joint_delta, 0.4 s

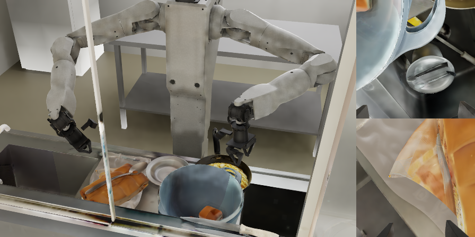R joints -63 -57 80 80 -10 34 90, 546 -327 218, -37 26 -89, 58 81 -1, 40. L joints 68 66 -79 -107 -18 16 88, 536 338 309, 3 15 -99, -91 41 3, 69. Torso joints -68. Base. Head 0 56. Camera 1791 437 1342, -79 -23 -56, -27 96 0

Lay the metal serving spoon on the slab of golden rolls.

R500503501501499499499501 L500500500500500500500501 B500500500 E500501
